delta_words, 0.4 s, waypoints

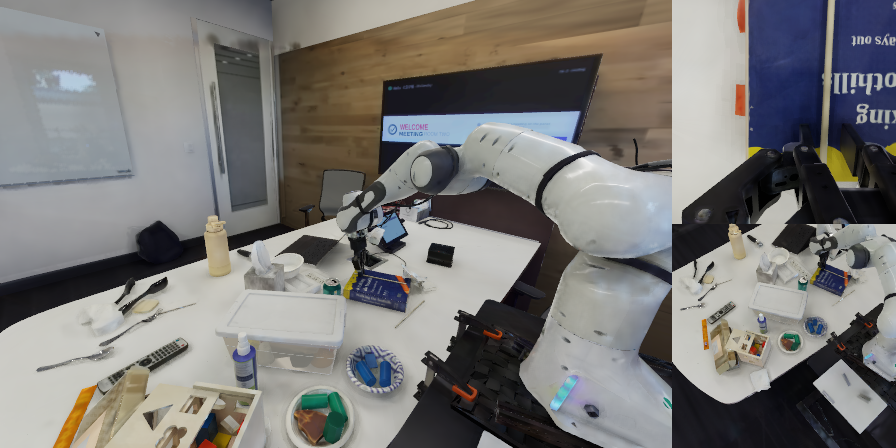R 123 559 1017, 17 98 -6, -33 0 -94, 27. Camera 621, 1 32 95, 100 -3 0

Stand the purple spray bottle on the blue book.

R left 17 up 50 near 27 tipaway 0 close 1
